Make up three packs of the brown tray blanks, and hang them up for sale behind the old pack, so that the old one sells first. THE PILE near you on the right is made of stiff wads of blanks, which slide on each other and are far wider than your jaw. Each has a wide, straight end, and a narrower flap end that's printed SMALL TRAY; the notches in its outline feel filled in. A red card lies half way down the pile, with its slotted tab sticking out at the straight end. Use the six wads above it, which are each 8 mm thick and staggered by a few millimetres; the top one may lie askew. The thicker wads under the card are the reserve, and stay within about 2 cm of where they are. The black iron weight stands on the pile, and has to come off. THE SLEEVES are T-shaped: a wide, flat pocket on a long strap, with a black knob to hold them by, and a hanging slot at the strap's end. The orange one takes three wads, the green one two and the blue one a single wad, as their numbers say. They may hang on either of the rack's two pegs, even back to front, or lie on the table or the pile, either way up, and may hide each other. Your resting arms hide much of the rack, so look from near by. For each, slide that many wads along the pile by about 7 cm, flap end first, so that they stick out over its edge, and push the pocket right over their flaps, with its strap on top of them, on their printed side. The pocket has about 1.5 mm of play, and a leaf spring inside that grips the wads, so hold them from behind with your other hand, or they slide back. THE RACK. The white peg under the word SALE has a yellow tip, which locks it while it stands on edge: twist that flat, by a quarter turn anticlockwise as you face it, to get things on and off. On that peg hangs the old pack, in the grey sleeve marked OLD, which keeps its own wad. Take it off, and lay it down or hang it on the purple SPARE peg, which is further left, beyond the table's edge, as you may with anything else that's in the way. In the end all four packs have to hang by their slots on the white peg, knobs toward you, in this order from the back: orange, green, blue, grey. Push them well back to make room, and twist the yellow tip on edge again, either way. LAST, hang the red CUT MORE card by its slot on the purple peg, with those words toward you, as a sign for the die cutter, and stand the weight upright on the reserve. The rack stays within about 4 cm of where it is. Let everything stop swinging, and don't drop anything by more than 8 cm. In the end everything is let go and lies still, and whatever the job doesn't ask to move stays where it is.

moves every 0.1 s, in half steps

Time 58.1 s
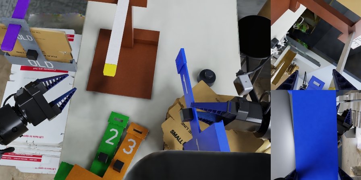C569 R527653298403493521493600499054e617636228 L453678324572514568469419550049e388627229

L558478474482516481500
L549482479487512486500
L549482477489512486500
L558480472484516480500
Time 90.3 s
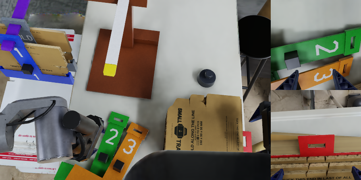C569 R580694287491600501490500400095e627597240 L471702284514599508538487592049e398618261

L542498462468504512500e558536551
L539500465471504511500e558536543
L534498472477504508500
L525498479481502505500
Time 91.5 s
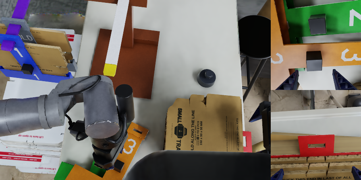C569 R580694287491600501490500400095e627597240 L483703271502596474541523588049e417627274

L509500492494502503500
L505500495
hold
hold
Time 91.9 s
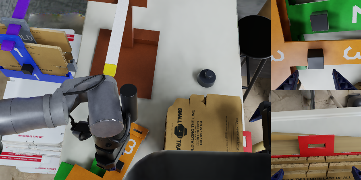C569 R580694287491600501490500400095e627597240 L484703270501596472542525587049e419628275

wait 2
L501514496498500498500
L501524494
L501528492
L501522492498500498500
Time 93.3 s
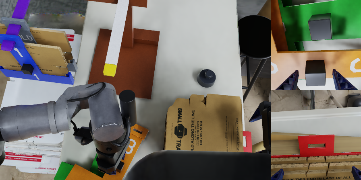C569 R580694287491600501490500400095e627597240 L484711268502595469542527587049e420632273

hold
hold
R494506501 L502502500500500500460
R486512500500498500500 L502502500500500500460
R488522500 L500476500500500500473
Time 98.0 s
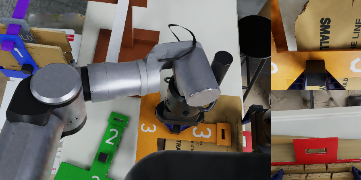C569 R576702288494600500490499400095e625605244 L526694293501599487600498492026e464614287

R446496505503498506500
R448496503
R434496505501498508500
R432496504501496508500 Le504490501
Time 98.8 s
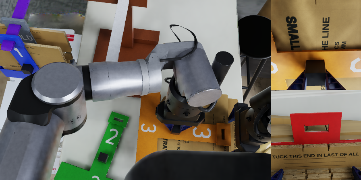C569 R566702289493600500490499400095e622610249 L526694293501599487600498492026e465613287

R460492501502498510500 L510498496
R456492502502498512500 L511496496499500496490
R452492502502498512500 L511496496
R450492503502496512500 L510498496
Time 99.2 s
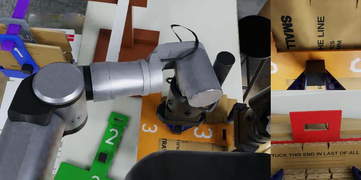C569 R566702289492600500490500401095e622610249 L527694293501599487600498491026e465613287

R500500500500500500500 L500500500500500500490
R500500500
R498498500
hold
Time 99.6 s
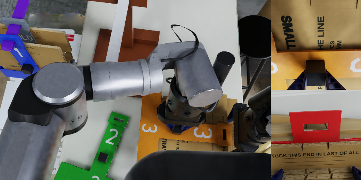C569 R566702289493600500490499401095e622610249 L527694293501599487600498491026e465613287

R496498501
R492494499501498504500 L494498499
R488492500501496506500 L486496500498500502490
R486494500 L490496500
R486496500 L498496498
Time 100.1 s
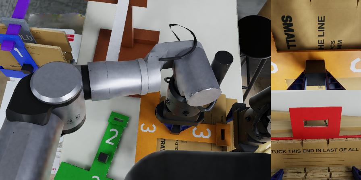C569 R565702289491600500491499400095e622610249 L525694293501599486600498491026e465613287

R486496500 L502496500
R484496499501498504500 L506496497500500498490
R480494499501498506500 L508496497
R478494500501498506500 L510496498
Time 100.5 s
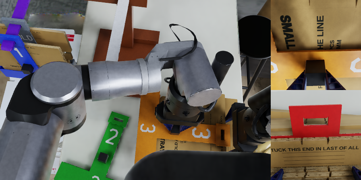C569 R564701289491600500491500400095e622610249 L525694293500599486600499491026e465613287

R478494500501498506500 L514496498
R476494500501498506500 L515494495
R472494501501498508500 L517494495501500494490
R469492499501498508500 L519494495501500494490
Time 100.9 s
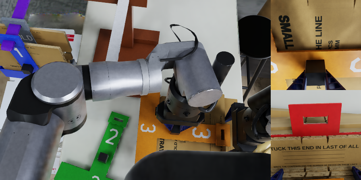C569 R564701289491600500490500400095e622610249 L525694293500599487600499492026e465612287

R467492500501498508500 L519494495499500494490e502486502
R464492500501498508500 L521492492499500492490e504484501
R464492502501498508500 L523490494499500492490
R458492503502498510500 L523492494499500492490
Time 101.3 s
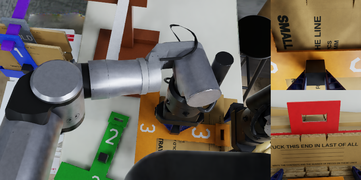C569 R563701289491600500490499400095e622611250 L525694293500599486600499492026e465611288

R454492504502498510500 L523492494499500494490
R452492502502496510500 L525492494499500494490
R452492502502496510500 L525492492499500492490
R452492504502496512500 L525492492499502492490
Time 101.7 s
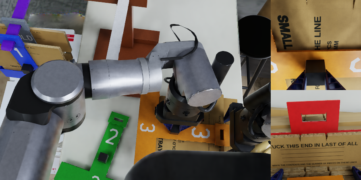C569 R563701289493600500490499401095e621611251 L525694293500599487600499492026e465611287

R452492504502496514500 L525492492499502492490
R454492502504496513500 L525492492499500492490
R454492502504496513500 L525492492499500492490
R454490502502496514500 L525492492499500492490
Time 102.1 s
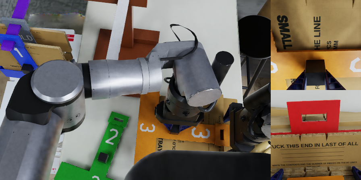C569 R563701289492600500490499401095e621611251 L525694293500599486600499492026e465611288

R454490502502496512500 L525492492499500492490
R454490502502496512500 L525492492499500492490
R454488502502496512500 L525490492499500492490
R464486502502498510500 L523490492499500492490
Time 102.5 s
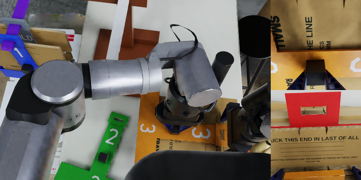C569 R560701289491600500490499400095e621612251 L525694293500599486600499492026e465611288

R464488502503498508500 L523490494499500492490
R462490505503498508500 L523490494499500492490
R460490505501496508500 L523492494499500492490
R460490505501496508500 L525490494499500492490
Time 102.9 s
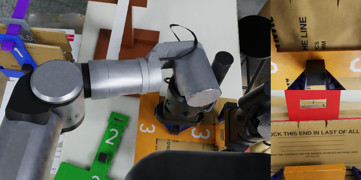C569 R558701289490600500490499400095e620613252 L525694293500599486600499492026e465611288

R458490503501498508500 L527490493499500492490
R454490504504498510500 L529490493500500490490
R452490504504496510500 L529490493500500490490
R448488505502496510500 L531490493498500490490
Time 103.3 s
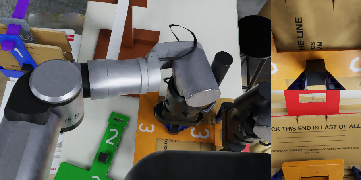C569 R556701289490600500490499400095e619614253 L525694293500599486600499492026e464611288

R456488504502496510500 L531490491498500490490
R464490502501498508500 L531490493498500490490
R460490503502498510500 L531490491498500490490
R458490503504496510500 L531490491498500490490e506484501
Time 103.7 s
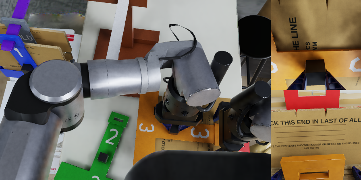C569 R555701289491600500490499401095e618614254 L524694293500599486600499492026e464611288

R460488503504496510500 L531490491498500490490e506484501
R460488503502496510500 L531490491498500490490
R460488503502496510500 L533488490498500490490
R462488503502498512500 L533488490498500490490
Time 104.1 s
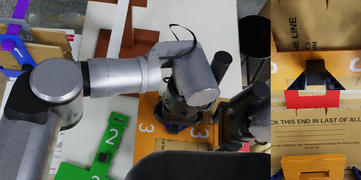C569 R555701289491600500490499400095e618615255 L524694293500599486600499492026e465610288

R462488503502498512500 L533490490498500490490
R462488503502496512500 L533490490498500490490
R462488503504496511500 L533490490498500490490
R462488503504498510500 L533490490498500490490
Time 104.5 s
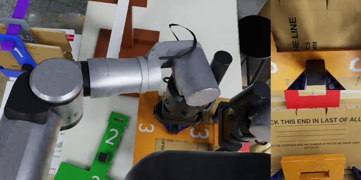C569 R554701289491600500490499401095e618615255 L524694293500599486600499492026e465610288

R462488503502498510500 L533490490498500490490
R462488503502496510500 L533488490500500490490
R462488505502496512500 L535488490500500490490
R462488505502496512500 L535490490498500490490
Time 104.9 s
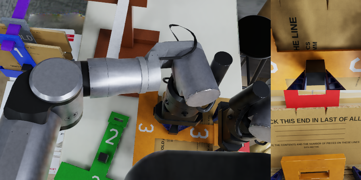C569 R554701289491600500490499400095e618615255 L524694293499599486600500493026e465610288

R462488505504498510500 L535490492498502490490
R462488505504498510500 L535490492498502490490
R464488504504496511500 L535488490500500488490
R464488504502496512500 L535488490500500488490
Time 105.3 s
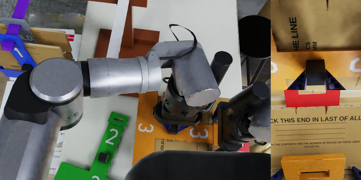C569 R554701289491600500490499400095e618615255 L524694293499599486600500492026e465610288

R464488504502498510500 L535490492498500488490
R464488504504498510500 L537490492498500488490
R466488504504498510500 L537490492498500490490
R466488504502496510500 L537490492500500490490
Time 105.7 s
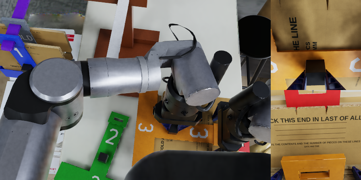C569 R554701289491600500490499401095e618615255 L524694293499599486600500492026e465610288

R464488502502496510500 L537488490500500488490
R464488502502498510500 L537488490498502488490
R464488502502498510500 L535490490498502488490
R464488502504496510500 L537490490498500490490
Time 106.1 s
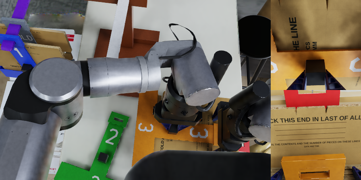C569 R554701289491600500490499401095e618615255 L524694293499599486600500492026e465610288

R466488502504496510500 L537490490498500490490
R464488502502496510500 L537490490498500488490
R464488502502496510500 L537488490500500488490
R464488502502496510500 L537488490500500488490
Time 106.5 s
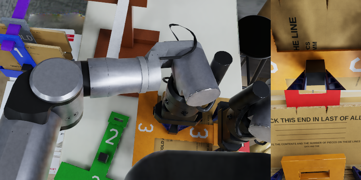C569 R554701289491600500490499400095e618615255 L524694293499599486600500492026e465610288

R464488502502498510500 L537490490498500488490
R466488502502498510500 L537490492498500488490
R466488502502498510500 L537490492498500488490
R466488502504496510500 L537490490498500488490
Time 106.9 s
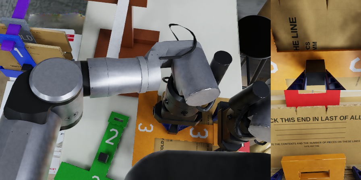C569 R554701289491600500490499400095e618615255 L524694293499599486600500492026e464610288

R466488502504496510500 L537490490498500488490
R494492501501498506500 L519488495498500490490
R524494500500498500500 L502486500499500492490
R551494499 L496472503499500492490
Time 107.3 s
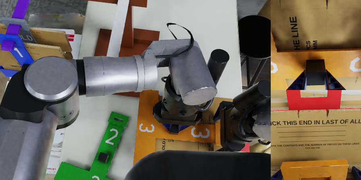C569 R557700289490599500492499400095e619612253 L524692293503599486600496492026e462609288

R570496496 L486466500
R566496495 L486468500502498498490
R564496495 L484474491506492487490
R570496496 L478480481510486478490
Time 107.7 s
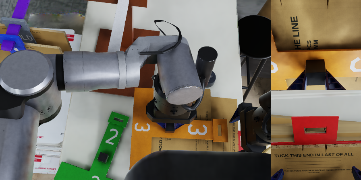C569 R570699288490599500492499400095e624606246 L520688293509599489599490497026e452606289

R564498497 L475486476509488480490
R534508498 L476488470508488476490
R510518500 L471488473513484469490
R500520500 L463492472513482469490
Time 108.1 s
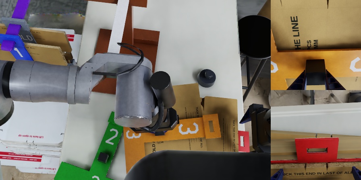C569 R576701288490600500491500400095e626603243 L513686290528596502596472507026e430606286

R500520500 L466492467511482470490e389518454
R500520500 L465496476509480470490e392522442
R500520498 L466496480509480468490
R500512498e499516494 L467496487511480468490
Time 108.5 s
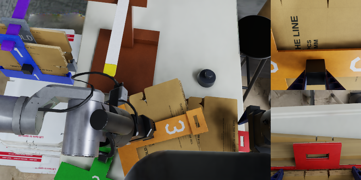C569 R576705288490600500491500400095e625606243 L504686288546587517586452518026e408610274

Re501510494 L468500489509480468490
L469500495509478468490
L469502499509478470490
L474502501509478470490
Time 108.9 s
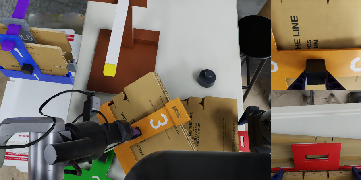C569 R575705288490600500491499400095e625607243 L496688289558574533570433526026e393614256

L476500502507476470490
L476500504509476470490
L479500508511476470490
L479502510512474474490
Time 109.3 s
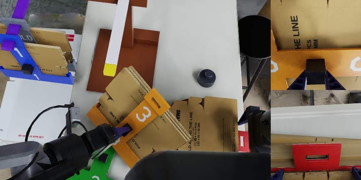C569 R576705288490600500491499400095e625607243 L490689292563558551550419530026e388621235

L482500511512474474490
L486496513514474473490
L484498515516474475490
L487496519516474475490
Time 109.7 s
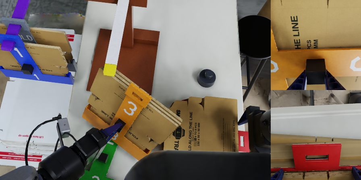C569 R576705288490600500491499400095e625607243 L486690295560543567533410528026e392633214

L488496522518472477490
L488494526521472478490
L490494526521474478490
L489492532523476480490
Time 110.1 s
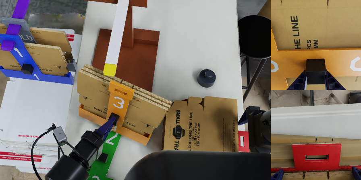C569 R576705288490600500491499400095e625607243 L481691301547523585514403518026e417648189

L492490536525476479490
L494490536523478482490
L499488531520484484490
L502484526518488485490e553520515
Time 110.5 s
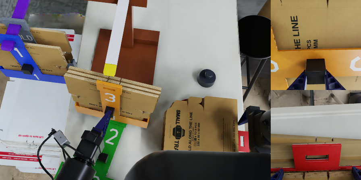C569 R576705288490600500491499400095e625607243 L477693307534508594504400507026e440656184

L506478523514492487490e527516518
L514476522511498492490
L518472521509502492490
L516470520509504492490
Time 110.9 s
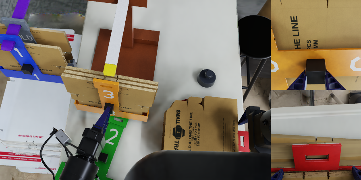C569 R576705288490600500491499400095e625607243 L477694310530505595502400504026e443658186

L516472520507504493490
L516472520507502495490
L515472518507502495490
L514472512507504495490e484504513
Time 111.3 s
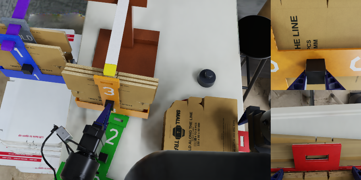C569 R576705288490600500491499400095e625607243 L477694312530504595502400504026e443659188

L514474510507504495490e482504511
L519474507507504495490
L519472505507504495490
L515472505507504495490
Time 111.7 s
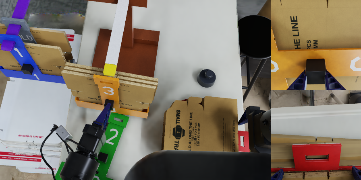C569 R576705288490600500491499400095e625607243 L477694312531504595502400504026e441659189

L515472505507502493490
L511476506505502495490
L507486503
L502494502
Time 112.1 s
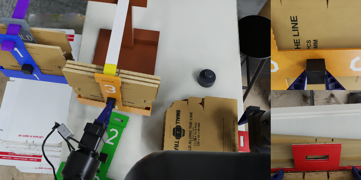C569 R576705288490600500491499400095e625607243 L479691313532501595500400501026e441659189

hold
hold
L503496506
L504496513
L505498528
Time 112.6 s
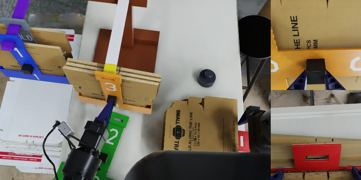C569 R576705288490600500491499400095e625607243 L480690315532501595499400501026e441660191

L505500538e486514535
L506502556496498501490e488518547
L512500569496498503490
L510500569496498503490
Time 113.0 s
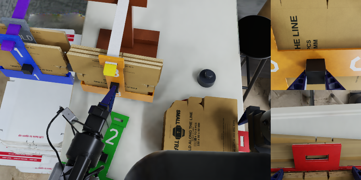C569 R576705288490600500491499400095e625607243 L481690327531503595500400503026e440663201

L508500570496496501490
L508500572496496501490
L508500570496496501490
L506500570496496501490
